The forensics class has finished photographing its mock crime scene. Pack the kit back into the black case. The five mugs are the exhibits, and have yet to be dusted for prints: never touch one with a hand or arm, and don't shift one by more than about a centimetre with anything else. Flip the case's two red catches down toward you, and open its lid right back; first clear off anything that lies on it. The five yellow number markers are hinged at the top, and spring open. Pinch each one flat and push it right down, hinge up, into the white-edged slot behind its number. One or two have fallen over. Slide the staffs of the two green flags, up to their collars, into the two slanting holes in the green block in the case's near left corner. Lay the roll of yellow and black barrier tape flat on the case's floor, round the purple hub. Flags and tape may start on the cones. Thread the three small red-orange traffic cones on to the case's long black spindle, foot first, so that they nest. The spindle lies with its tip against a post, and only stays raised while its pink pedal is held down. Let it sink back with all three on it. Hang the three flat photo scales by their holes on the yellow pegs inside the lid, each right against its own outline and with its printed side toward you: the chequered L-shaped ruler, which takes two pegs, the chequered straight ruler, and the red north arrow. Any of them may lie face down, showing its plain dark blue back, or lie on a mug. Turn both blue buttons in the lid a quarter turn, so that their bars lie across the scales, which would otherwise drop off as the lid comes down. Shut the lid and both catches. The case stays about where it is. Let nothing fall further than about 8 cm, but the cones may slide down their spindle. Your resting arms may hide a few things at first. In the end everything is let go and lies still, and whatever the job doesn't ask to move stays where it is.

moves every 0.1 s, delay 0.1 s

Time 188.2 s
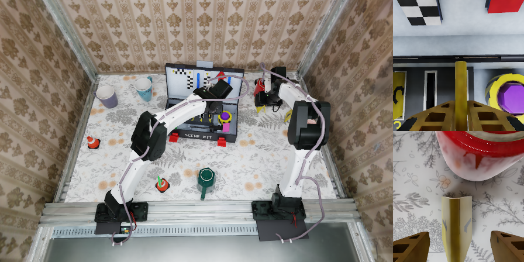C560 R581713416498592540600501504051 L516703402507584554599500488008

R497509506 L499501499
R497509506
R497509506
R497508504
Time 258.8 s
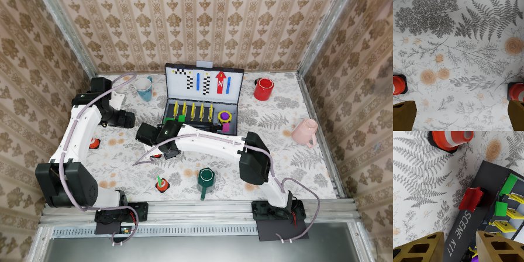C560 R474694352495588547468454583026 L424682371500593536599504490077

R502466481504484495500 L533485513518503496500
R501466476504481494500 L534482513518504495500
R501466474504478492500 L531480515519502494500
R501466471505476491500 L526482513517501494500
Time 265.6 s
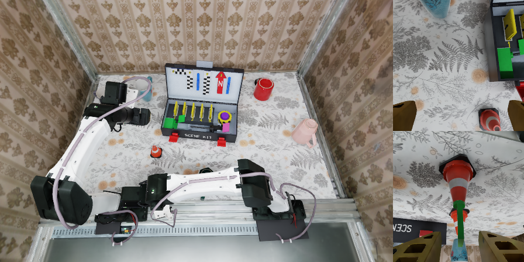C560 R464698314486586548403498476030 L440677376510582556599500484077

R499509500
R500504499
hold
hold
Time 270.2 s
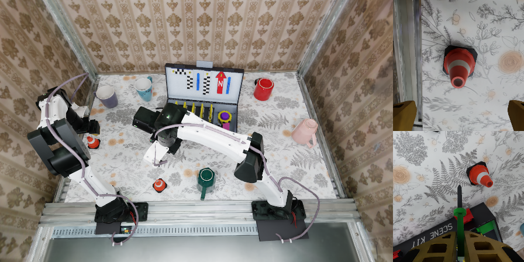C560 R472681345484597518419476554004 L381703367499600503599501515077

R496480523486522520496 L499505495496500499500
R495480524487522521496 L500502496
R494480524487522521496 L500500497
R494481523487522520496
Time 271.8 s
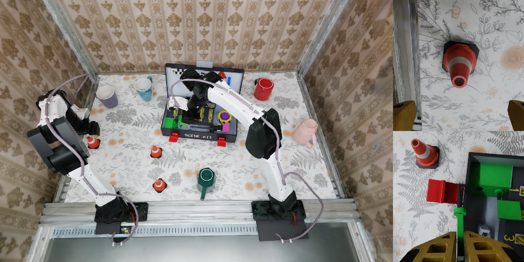C560 R486692378453588493505511599004 L381704366500600500599500515077

R512491516487519517496
R508497514490516515496
R502501511493512513496
R495496507497508513496
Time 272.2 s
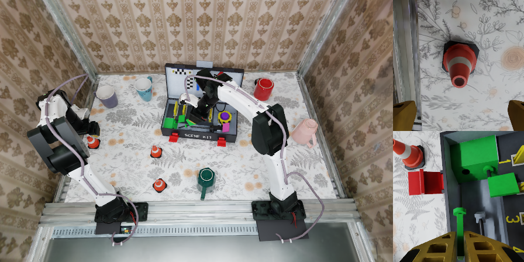C560 R494700382446584489524527593004 L381704366500600500599500515077

R490492506501504512496
R488491505503502511496
R487490504504501510496
R488490503504500509496
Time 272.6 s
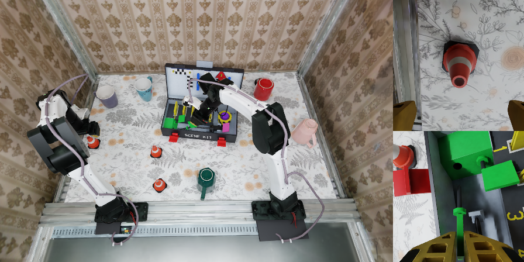C560 R493704383443582490526529592004 L381704366500600500599500515077

R489489503503500508496
R490488503503500508496
R490490502502500508496
R491493501502500507496
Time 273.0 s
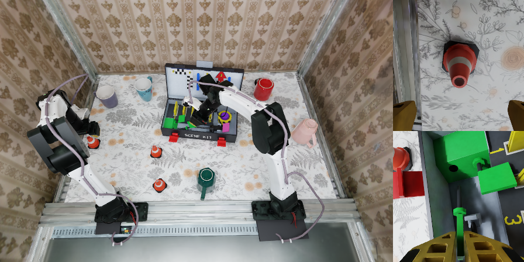C560 R493706384442581492527529592004 L381704366500600500599500515077

R491494501502499507496
R491492501502499507496
R492490501502499507496
R492490500501499507496
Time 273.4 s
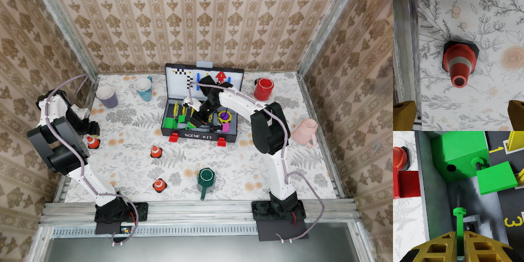C560 R492707384442581492527528592004 L381704366500600500599500515077

R492489500501499506496
R492489500501499506496
R492489500501499506496
R493490500501500506496
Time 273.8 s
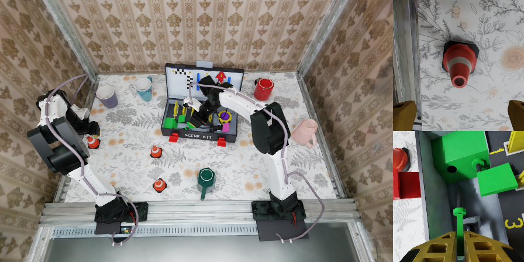C560 R492706384440580492526529592004 L381704366500600500599500515077

R495491500501500504496
R497492500
R498491501
R499492501
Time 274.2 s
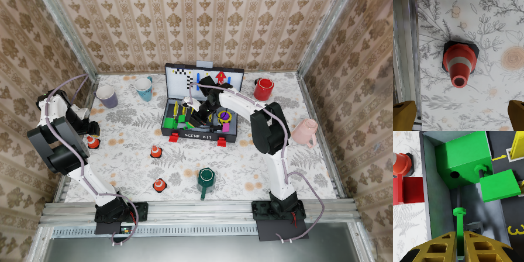C560 R491706384438578491525530592004 L381704366500600500599500515077

R500492501
R500493500
R500494500
R500497500
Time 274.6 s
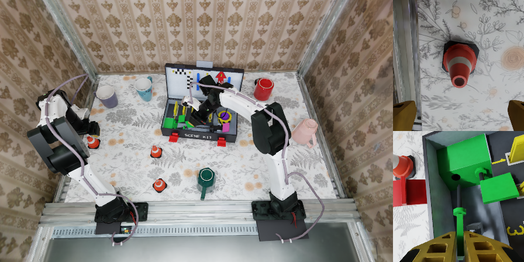C560 R491704384437577493525529593004 L381704366500600500599500515077

hold
R500502500
R500502500
R500502500
R500502500
R500502500
R500502500
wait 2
R497502499 L499512502500505500500
R495503499499499500496 L499524505500511500500
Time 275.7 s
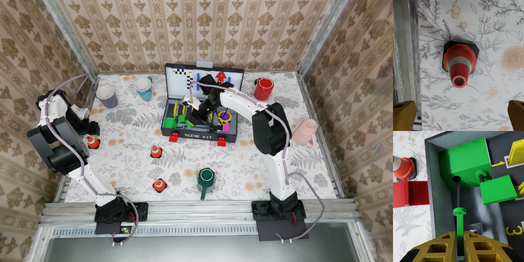C560 R490704384437577493525529593004 L381704365500600499599500514077

R494503498 L498533507500514500500
R494503499 L496535510501514500500
R494503500 L495534511501512500500
R496503501 L496525510501509500500
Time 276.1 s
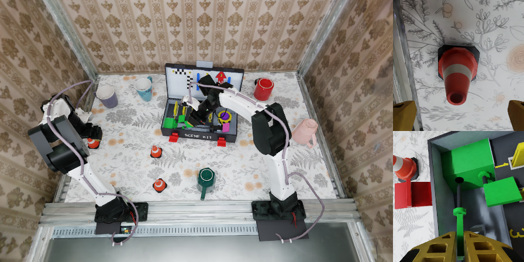C560 R490704383437577492524529593004 L381712365501600499600499503077

R496503502 L497521509501506500500
R497503502 L498520507501505500500
R497503502 L499521505500504500500
R497505501 L500522504499503499500
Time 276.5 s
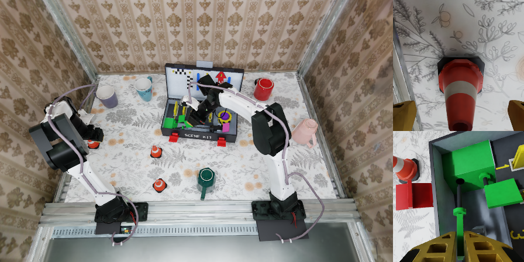C560 R489703383437577493524528593004 L380716366500600500600500499077

R498506500 L499519504
R499507500 L499518504
R500507500 L500518503
R500504500 L500518503
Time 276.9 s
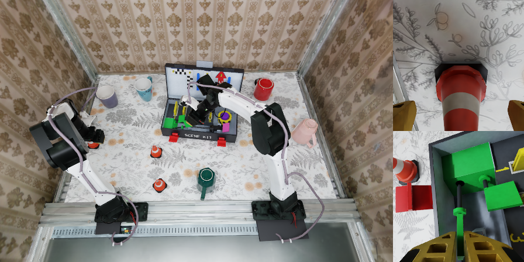C560 R489704383437577492524529593004 L380719367500600500600500498077

L500516503
L500513503
L501511502
L501511502
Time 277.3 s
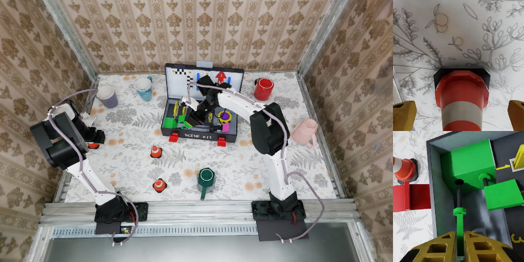C560 R489705383437577492524529593004 L380721367500600500600500498077

L501509501
L501506501
hold
hold
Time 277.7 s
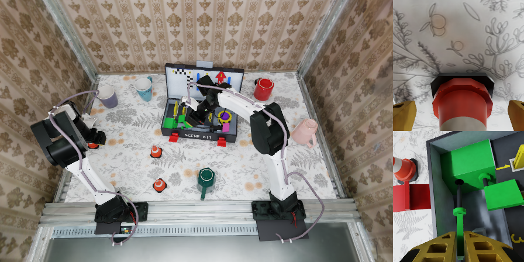C560 R489705383437577492524529593004 L380723367500600499600500497077

hold
hold
R499500501 L500500499500500500460
R498501501 L500500499500500500460
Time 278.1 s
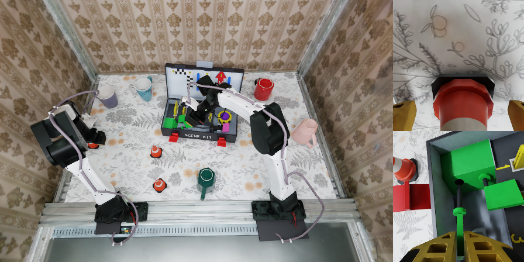C560 R489705383437577492524529593004 L380723367500600499600500497058

R498501501 L500500500500500500479
R498502500 L500499500500500500492
R499503500 L500499500500500500492
R498503500 L500499500500500500492
R498503500
R499502500
